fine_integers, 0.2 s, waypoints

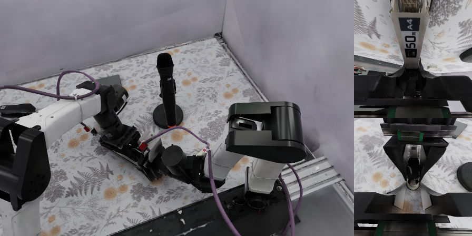R 223 -19 31, 71 62 -32, 65 -76 -1, 41. L 240 -5 54, -26 -16 -95, 64 -77 -4, 28. Camera -124 -19 729, 55 -19 -82, -34 -94 -1
22271,-1946,3102,-21268,-7843,-15164,4087,24043,-522,5419,28574,10444,-4607,2831

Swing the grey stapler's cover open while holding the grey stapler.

21930,-2512,2238,-21556,-8032,-14953,0,24829,1900,9760,29577,10928,-2809,2240
